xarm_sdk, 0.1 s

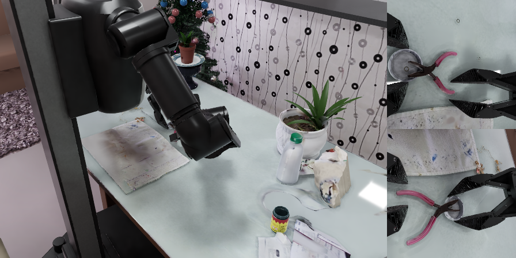R 253 22 13, -1 76 -65, 98 -12 -16, 31. L 294 126 12, 5 -70 -71, -100 -8 0, 48. Camera -358 -986 803, 48 70 -53, 82 -57 0
right.set_servo_cartesian([253.1, 21.6, 13.4, -166.3, -48.1, 72.5])
right.set_gripper_position(287)
left.set_servo_cartesian([294.2, 126.0, 11.5, -180.0, -44.6, -85.7])
left.set_gripper_position(443)

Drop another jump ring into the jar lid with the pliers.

right.set_servo_cartesian([252.4, 22.7, 15.4, -165.6, -48.2, 71.5])
right.set_gripper_position(227)
left.set_servo_cartesian([294.2, 126.2, 11.3, -180.0, -44.7, -85.6])
left.set_gripper_position(367)
